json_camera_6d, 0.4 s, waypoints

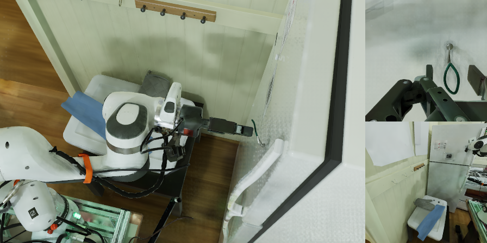R 155 24 861, 98 17 -10, 10 5 99, 50. Camera 1757, -1 -44 -90
{"arm": {"position": [0.155, 0.024, 0.861], "rotation": [-0.177, 0.984, -0.031, 0.097, 0.048, 0.994], "gripper": 0.050}}

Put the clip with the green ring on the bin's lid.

{"arm": {"position": [0.167, 0.016, 0.859], "rotation": [-0.156, 0.986, -0.056, 0.098, 0.072, 0.993], "gripper": 0.050}}
